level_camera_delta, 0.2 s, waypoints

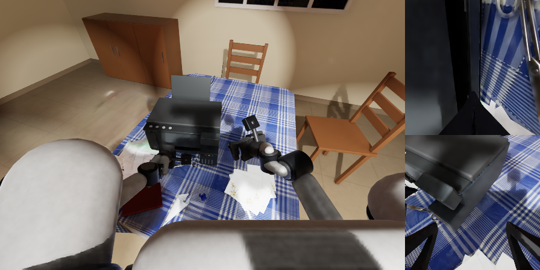R 139 466 428, -40 50 77, 89 -1 46, 87. L -139 612 495, 14 61 78, -10 79 -60, 0. Base. Camera 666, 0 71 70, 100 0 0

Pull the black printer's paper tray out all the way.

R501501493499499501503 L500501501500500500500 B500500500
